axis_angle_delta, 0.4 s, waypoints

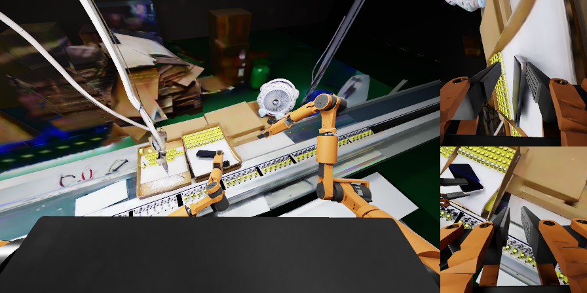R 584 -220 339, 32 38 -87, 76 -65 0, 18. L 533 -9 222, 81 -10 -57, -58 -2 -82, 39. Base. Camera 55 -2 921, 61 0 -79, 0 -100 1

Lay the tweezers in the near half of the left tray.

right position: 0.0 0.0 0.0; rotation: -0.08 -0.43 -0.90 0.1; gripper: 1.9
left position: -0.5 -0.1 -0.6; rotation: 0.09 0.99 -0.08 14.5; gripper: 4.0
base: 0.0 0.0 0.0
